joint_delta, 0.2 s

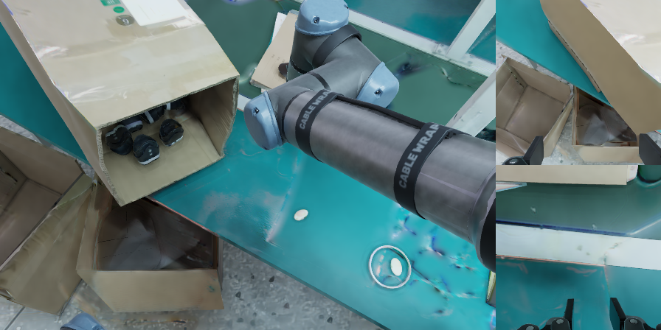R joints -63 -109 -108 -54 90 54, 550 -167 67, 0 0 -100, -45 -89 0, 36. L joints -45 -52 -110 -86 71 42, 368 361 419, 48 2 -88, 0 -100 -2, 88. Camera 97 -16 756, 47 -5 -88, -6 -100 3

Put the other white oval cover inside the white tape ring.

R561588362550501725499
